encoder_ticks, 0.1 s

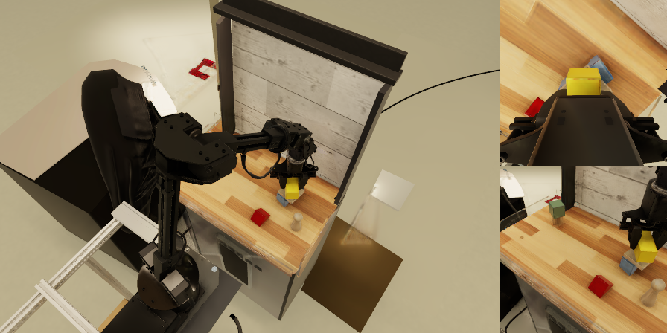R joints -11 16 18 1 56 -47, 319 -62 70, -1 -1 -100, 58 -82 0, 28. Camera -64 -225 717, 46 34 -82, 58 -82 -1
1926,2226,2250,2059,2690,1512,28

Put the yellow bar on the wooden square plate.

1920,2235,2249,2067,2683,1508,0
